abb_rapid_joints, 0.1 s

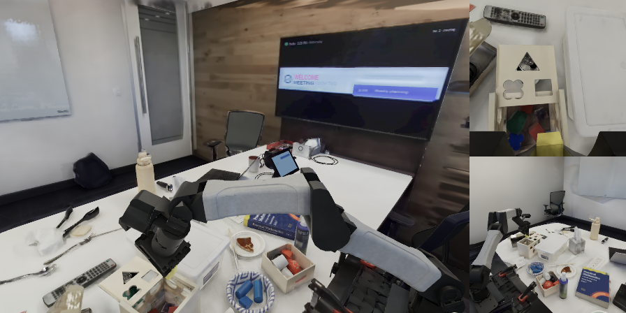R joints 38 153 146 -55 25 22, 486 315 217, 58 -7 -81, 12 -98 17, 27. Camera 92 542 669, 62 -71 -34, -75 -66 3
MoveAbsJ [38.5,153.4,145.6,-55.3,24.7,22.2], vmax, fine, tool0;
g_MoveTo 26.8;

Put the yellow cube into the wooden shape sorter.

MoveAbsJ [38.4,155.2,147.4,-56.4,24.9,22.2], vmax, fine, tool0;
g_MoveTo 0.0;
